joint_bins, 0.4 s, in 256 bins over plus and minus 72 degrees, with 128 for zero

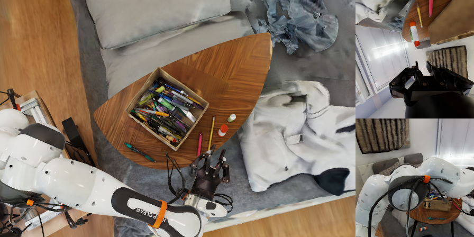R joints -48 27 -4 -95 83 94 -110, 614 -353 173, 76 62 -22, -59 79 19, 27. Camera 455 -373 1290, 8 16 -98, 88 -48 0

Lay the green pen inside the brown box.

135 96 129 97 111 163 171 87
